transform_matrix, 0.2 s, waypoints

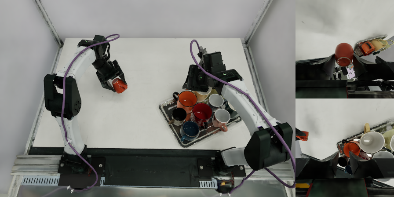R 315 -165 172, 54 35 -76, 6 -93 -37, 40. L 351 156 122, 0 -37 -93, 48 -82 33, 61. Camera -182 -6 940, 49 3 -87, 2 -100 -2
right matrix: 0.837 0.062 0.543 0.315 -0.156 -0.925 0.346 -0.165 0.524 -0.374 -0.765 0.172; gripper: 0.040
left matrix: 0.879 0.476 0.001 0.351 0.442 -0.817 -0.370 0.156 -0.176 0.326 -0.929 0.122; gripper: 0.061

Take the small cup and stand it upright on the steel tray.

right matrix: 0.744 0.199 0.637 0.320 -0.189 -0.853 0.487 -0.139 0.641 -0.482 -0.597 0.196
left matrix: 0.847 0.526 -0.079 0.339 0.417 -0.749 -0.515 0.116 -0.330 0.403 -0.854 0.142; gripper: 0.019
